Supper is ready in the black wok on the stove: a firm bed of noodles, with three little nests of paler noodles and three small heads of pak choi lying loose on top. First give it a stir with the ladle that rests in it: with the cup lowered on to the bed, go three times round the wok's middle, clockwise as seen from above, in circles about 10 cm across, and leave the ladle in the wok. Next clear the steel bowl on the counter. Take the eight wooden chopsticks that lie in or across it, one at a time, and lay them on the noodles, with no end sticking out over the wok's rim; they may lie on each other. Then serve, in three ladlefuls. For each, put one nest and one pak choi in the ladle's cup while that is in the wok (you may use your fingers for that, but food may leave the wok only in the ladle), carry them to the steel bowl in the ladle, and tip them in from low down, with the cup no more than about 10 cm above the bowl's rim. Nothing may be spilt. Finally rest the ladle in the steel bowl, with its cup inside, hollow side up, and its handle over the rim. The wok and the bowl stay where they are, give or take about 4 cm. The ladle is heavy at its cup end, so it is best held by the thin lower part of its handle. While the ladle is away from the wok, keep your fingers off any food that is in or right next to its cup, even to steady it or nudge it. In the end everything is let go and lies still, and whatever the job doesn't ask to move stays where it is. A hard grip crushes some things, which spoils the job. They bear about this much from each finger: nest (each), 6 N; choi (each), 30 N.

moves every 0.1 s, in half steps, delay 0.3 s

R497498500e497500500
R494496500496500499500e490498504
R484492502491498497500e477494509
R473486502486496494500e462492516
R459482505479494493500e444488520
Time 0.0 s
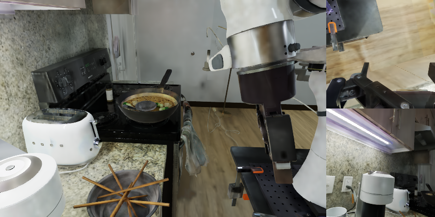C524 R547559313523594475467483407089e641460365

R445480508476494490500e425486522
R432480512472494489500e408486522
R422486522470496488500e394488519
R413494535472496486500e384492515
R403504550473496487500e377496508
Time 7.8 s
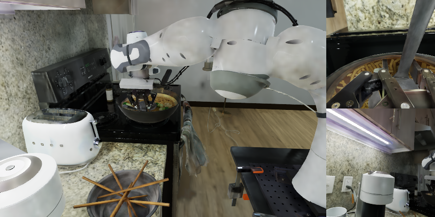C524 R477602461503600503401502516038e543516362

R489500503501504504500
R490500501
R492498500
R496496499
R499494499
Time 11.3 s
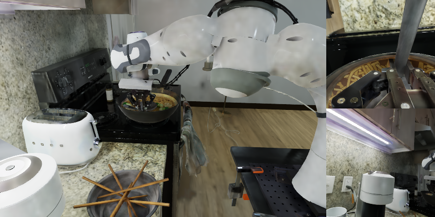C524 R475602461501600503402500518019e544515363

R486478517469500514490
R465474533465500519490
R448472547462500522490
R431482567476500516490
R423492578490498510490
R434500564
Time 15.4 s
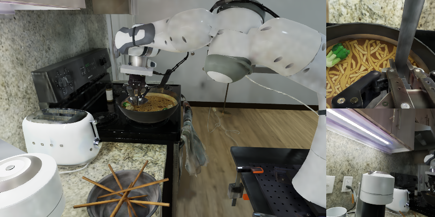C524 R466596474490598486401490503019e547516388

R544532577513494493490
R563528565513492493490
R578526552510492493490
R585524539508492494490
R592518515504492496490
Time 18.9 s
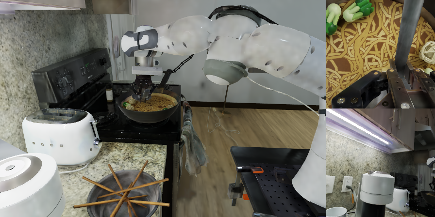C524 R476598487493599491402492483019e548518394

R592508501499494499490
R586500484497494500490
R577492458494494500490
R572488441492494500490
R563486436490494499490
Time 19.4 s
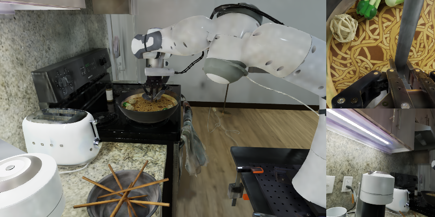C524 R491601492496600491402494479019e548516392

R547484423489494497490
R533482415487494499490
R522480421487496499490
R499480421487496499490
R480480424489496497490
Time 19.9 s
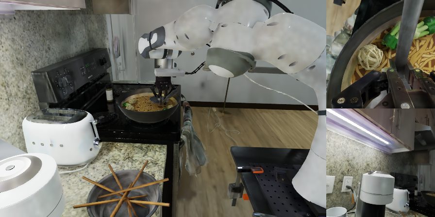C524 R500601480498599485403494476019e547509382

R473480437491496497490
R452482455494498497490
R435484472497498497490
R431484488
R421488515503500500490
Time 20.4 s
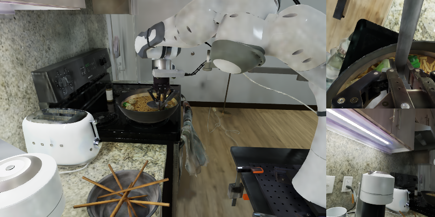C524 R496599464500598478404493472019e548506375

R415492537506498500490
R430498549507500499490
R441510568513498498490
R451522578521496498490
R472536579535498501490
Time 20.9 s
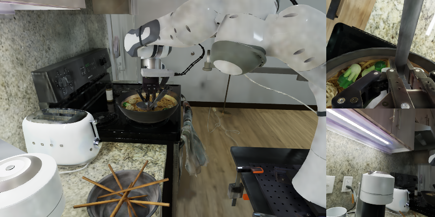C524 R483597461498598479405491470019e547507375

R488544575545500502490
R498538554537500503490
R507532541537500503490
R512522540534500505490
R514516542534500505490
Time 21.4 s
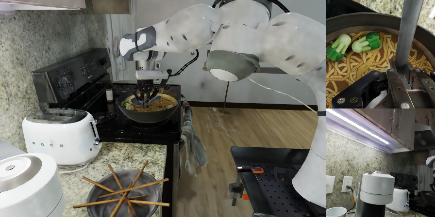C524 R478601471497600495406495467019e545512375

R516514541530500504490
R513508538524500504490
R510506538523500503490
R509504540524500504490
R509508540524500504490
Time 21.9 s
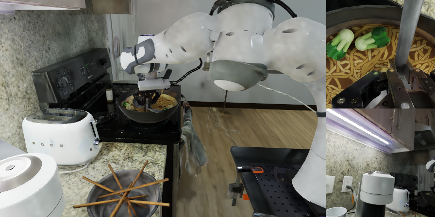C524 R480605474494599511406498467019e544514366

R509510537524500504490
R506508531518498501490
R506508528514498500490
R504506527510498499490
R504506527508500500490
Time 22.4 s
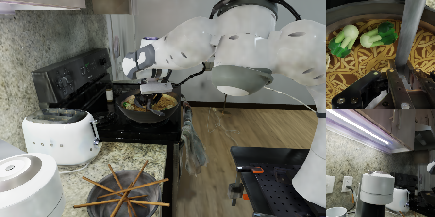C524 R481606476492598520405499467019e544515362

R504506527508500500490
R504506527508500500490
R503506523507500499490
R502506516
R497504509
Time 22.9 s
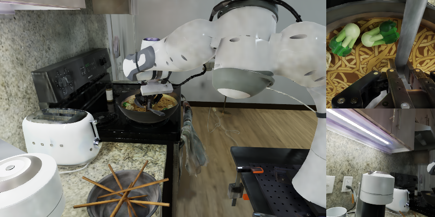C524 R482606478491597522406499467019e544516361

R494504503
R493504501
R494504500
R494504500
R494504500
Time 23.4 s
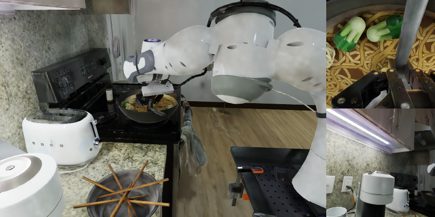C524 R483606479492597525406501467019e543518360

R494504500
R496504499
R496504499
R496504499
R496504499
R496504499499500501517
R496504499499500501517
R496504499499500501517
R497500500499500501509
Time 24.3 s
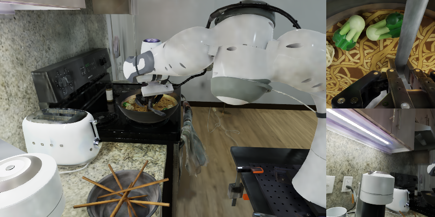C524 R482606480492596525406501467019e543519360

R496498499
R496498499
R496498499
hold
hold
hold
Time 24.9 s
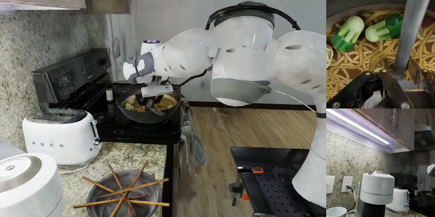C524 R482607480492596525406501467036e543519360

hold
R504450493
R507402484500504500500
R504356479500510500500
R504326470500516500500
R500320463501522499500
R495324462503526500500
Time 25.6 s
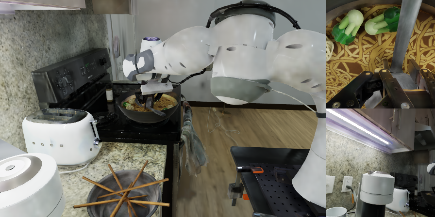C524 R481599481492596527405501468036e544517359

R493332465504528499500
R491336466506530500500
R491346469507530499500
R491352472507528499500
R497398477504522499500
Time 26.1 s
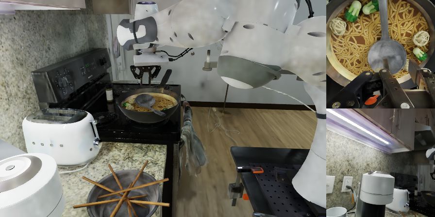C524 R479570477493595530402500479036e547508356

R501440482503514497500
R507474484500508497500
R510488487500506494500
R510490487500506494500
R508490489500506494500
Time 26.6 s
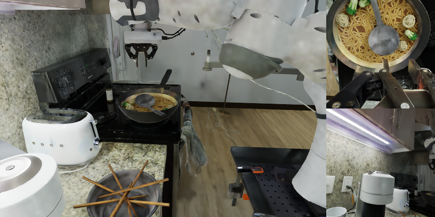C524 R476550475495594534400498491036e549504355

R506490489
R503490491
R503492494
R501496496
R501500496
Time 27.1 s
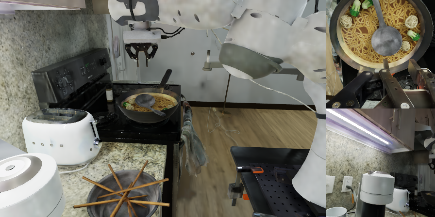C524 R477549474498594534400501493036e549503355

hold
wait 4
R498502470499502501500
R495502439497504503500
R492502414
R494500401496504501500
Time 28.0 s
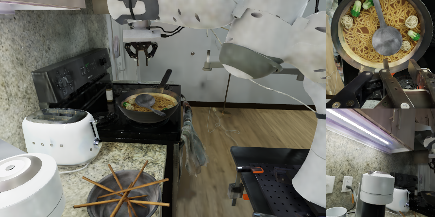C524 R477548473499594534400501494036e550503353

R495502400497506500500
R498502405497508500500
R499502409497508500500
R498502411499508501500
R498500414499508501500
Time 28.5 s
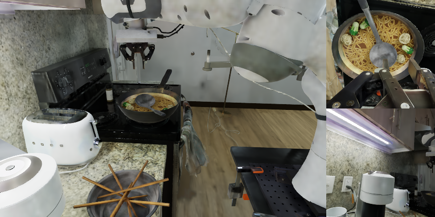C524 R474549455499595531400500496036e552502344

R496500412499508501500
R496500412499508501500
R496500412500508500500
R495500414500508500500
R495498414501508501500
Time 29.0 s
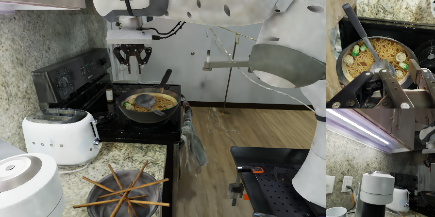C524 R473549436500596528400500500036e557501334

R495498417501508501500
R495498417503508500500
R495500417503508500500
R494500418503508500500
R492500419504508501500
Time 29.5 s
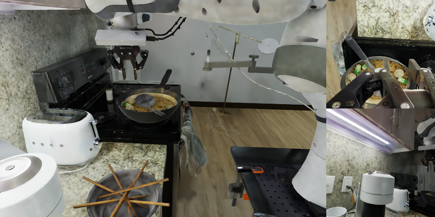C524 R471549417501597524400499504036e562501325

R491500418504508501500
R491500418504508501500
R489500417504508501500
R487498417504508501500
R485498415504508501500
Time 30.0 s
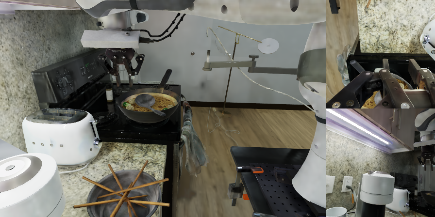C524 R470550399502598522400500508036e567501319

R482496415503508503500
R478496414503508503500
R477496413501508501500
R475498411501508501500
R472500408500508503500
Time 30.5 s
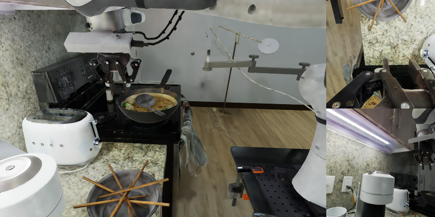C524 R469550381503598520401501513036e572502313

R471502407500508503500
R470504405500506503500
R470506405500506503500
R470508411500506503500
R473510431500506503500
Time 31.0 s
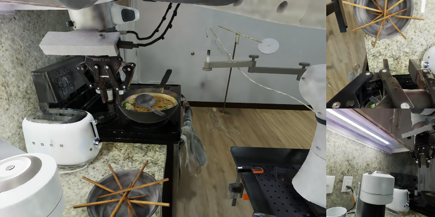C524 R468549365505598519401501517036e575502310

R473510442
R476510451
R476510456499502501500
R477510458497502503500
R477512463
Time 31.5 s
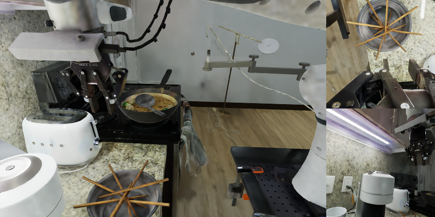C524 R467549350505598518402501520036e576503308

R479512468
R480512469500502503500
R480512469
R480512469
R480512472
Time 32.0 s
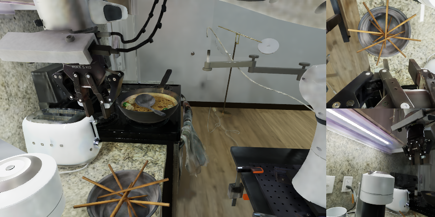C524 R466549345505598517402501522036e576503308

R481512479
R481514485
R483514489
R483514492
R483514492
